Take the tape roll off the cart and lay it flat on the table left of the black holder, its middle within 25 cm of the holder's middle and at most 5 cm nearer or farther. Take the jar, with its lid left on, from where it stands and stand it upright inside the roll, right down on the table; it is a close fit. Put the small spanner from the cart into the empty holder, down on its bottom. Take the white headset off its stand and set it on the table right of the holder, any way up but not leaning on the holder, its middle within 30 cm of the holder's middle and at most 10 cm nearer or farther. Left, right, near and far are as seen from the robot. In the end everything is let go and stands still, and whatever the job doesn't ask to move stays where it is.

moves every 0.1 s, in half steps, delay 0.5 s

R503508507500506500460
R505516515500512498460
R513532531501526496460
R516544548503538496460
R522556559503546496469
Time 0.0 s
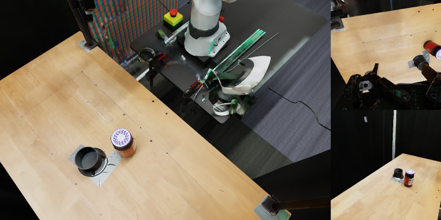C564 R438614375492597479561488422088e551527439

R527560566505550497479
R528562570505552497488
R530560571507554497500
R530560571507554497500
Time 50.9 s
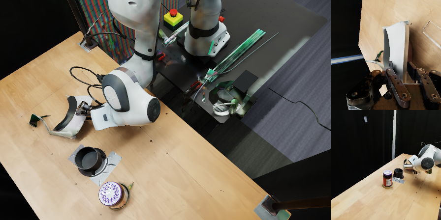C564 R421683327419555519554583487035e504549373

R506500503
R504500503500500500523
R504500503500502500523
R502500500500502500523
R502502500502502500516
R516496499502502500507
R531488496
R557466490502502498500
R576446487503502496500
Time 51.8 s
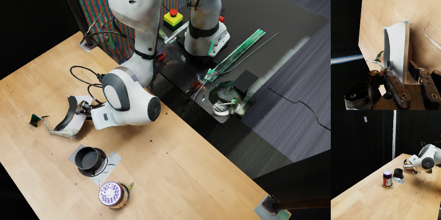C564 R421683327419555519554583487050e504549373

R594416487505498487500
R604394487508496477500
R616394497510492469500
R627402505510490465500
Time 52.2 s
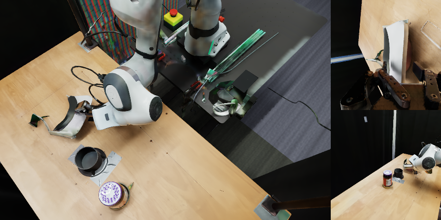C564 R424682326419556518554583487058e506547375

R643430520509488461472
R653454530510488459472
R660468536510488459476
R662474536509488461485
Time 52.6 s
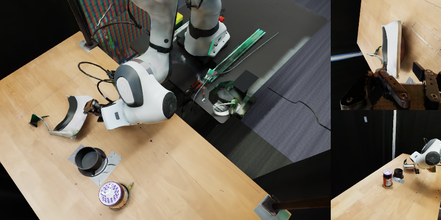C564 R436672322423561517559579487058e512540380

R661478534507488461494
R661478532506486458500
R659486533506486456500
R659490533506484456500
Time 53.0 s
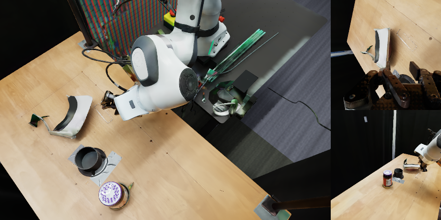C564 R459661324436575517575566493036e524530395

R658502535504486456500
R658510535504486458500
R656524537503486460500
R654532538503486460500
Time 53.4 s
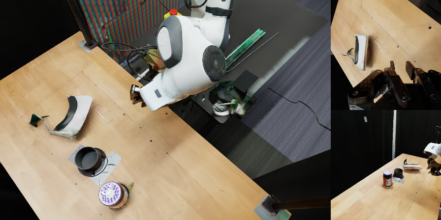C564 R483658329450585517586551499030e533526406

R651544540503486460500
R647552539501486460500
R639556538501488460500
R632558536503488462500
